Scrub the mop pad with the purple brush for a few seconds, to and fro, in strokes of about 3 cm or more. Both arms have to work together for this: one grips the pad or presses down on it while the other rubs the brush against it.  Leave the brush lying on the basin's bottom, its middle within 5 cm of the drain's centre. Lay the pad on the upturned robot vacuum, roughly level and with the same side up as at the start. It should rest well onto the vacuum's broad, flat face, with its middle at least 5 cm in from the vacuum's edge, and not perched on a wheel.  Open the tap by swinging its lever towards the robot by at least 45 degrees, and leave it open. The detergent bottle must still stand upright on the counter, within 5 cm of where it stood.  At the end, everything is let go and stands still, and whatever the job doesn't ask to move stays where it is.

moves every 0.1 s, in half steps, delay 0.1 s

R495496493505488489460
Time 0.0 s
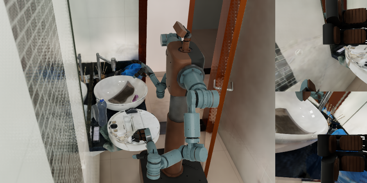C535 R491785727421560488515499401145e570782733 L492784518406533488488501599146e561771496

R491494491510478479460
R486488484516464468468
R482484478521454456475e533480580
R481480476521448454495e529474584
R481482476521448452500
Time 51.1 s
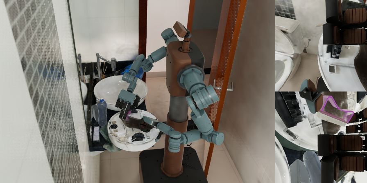C535 R478795608485599496561512578066e504754727 L515803563470586459425505566147e598783546

R509506495 L500502500
R526512487
R536516482
R544516481
R544514483
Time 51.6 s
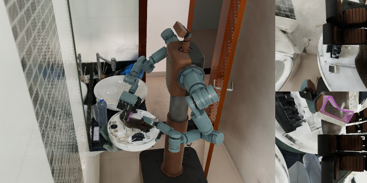C535 R482798606484599497561513578066e507757726 L515803564470586459425505566147e598783546

R534510486
R521506490
R502502498
R489498505
R473492511
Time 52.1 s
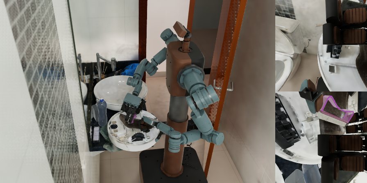C535 R488799603485599496561512578066e510760724 L515803564470586459425505566147e598783546

R462486514
R458484518
R458484518
R466486514
R477490510
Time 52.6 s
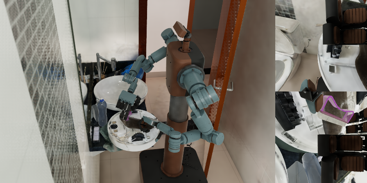C535 R479796607486599496561512578066e505755726 L515803564470586459425505566147e598783546

R496500502
R511506495 L500502500
R528512487
R536516484
R542516480
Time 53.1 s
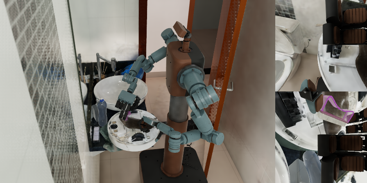C535 R479797606484599497561513578066e506755726 L515803564470586459425505566147e598783546

R542516482
R534510486
R523506490
R511504495
R504502498
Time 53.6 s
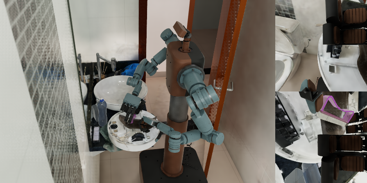C535 R487800603484599497561512578066e511762724 L515803564470586459425505566147e599783546

hold
hold
hold
R500488500 L500488500
R500476500 L500474500
R500454514502500500490 L499460494
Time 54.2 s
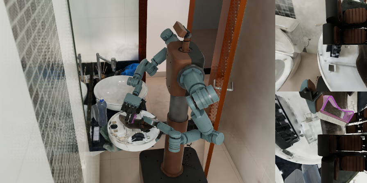C535 R488799603485599497561512578066e512762724 L516802564471587460425506566147e598783545

R503436528 L498452486
R500426558506504501490 L496456463
R499426584510508501490 L494460443
R492450608512506501490 L493470439
R485474623514502502490 L494478443
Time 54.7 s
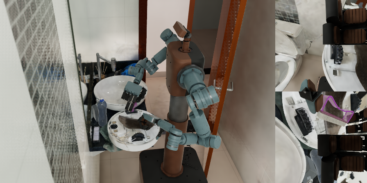C535 R489781620485599504563506577066e513761739 L515790554471587460425505566146e590785535

R471498634518504504490 L496488463
R467510637518506504490 L498496484
R461530639516512502490 L500498496
R453542638516520504490
R451554635514524502490 Le495502511
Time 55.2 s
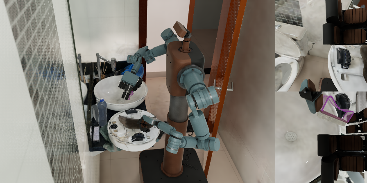C535 R481784652483597519569498573066e513750764 L515789549471587459425506566146e587786529

R451556633512524501490e548460580 Le493502511
R454564622512522501490
R458566608510518501490
R468572575506512501490
R474578550504506500490
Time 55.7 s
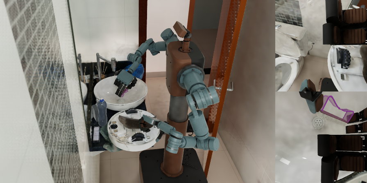C535 R469800683486594531581493558066e523742780 L515789549471587459425505566146e586786530

R485576531
R486568521502500502504
R493550511502500500490
R498534504500500500493
R498516500500500500493
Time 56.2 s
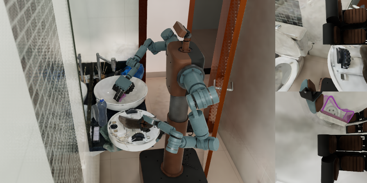C535 R465817689486594532582493557066e521742779 L515789549471587459425506566146e586786530

R502510502500500500493
R500502500500500500540
R500502500500500500540
R500500500500500500524
R500500500500500500508
